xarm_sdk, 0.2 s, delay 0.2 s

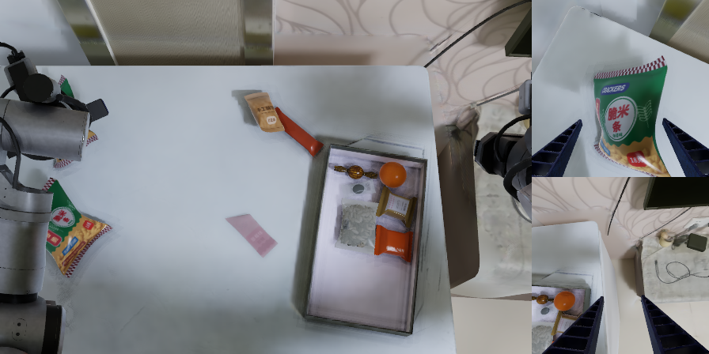R 485 -389 159, 57 -5 -82, -9 -100 0, 50. L 569 318 54, 45 22 -86, 45 -89 0, 103. Camera 133 -31 1027, 33 0 -94, 0 -100 0
right.set_servo_cartesian([485.5, -388.7, 159.5, 180.0, -34.8, -5.0])
right.set_gripper_position(409)
left.set_servo_cartesian([569.4, 318.4, 54.5, 179.7, -30.3, 26.7])
left.set_gripper_position(850)

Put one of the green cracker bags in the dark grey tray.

right.set_servo_cartesian([485.3, -388.7, 159.6, 180.0, -34.8, -5.0])
right.set_gripper_position(410)
left.set_servo_cartesian([579.4, 324.1, 31.6, 179.8, -30.0, 27.4])
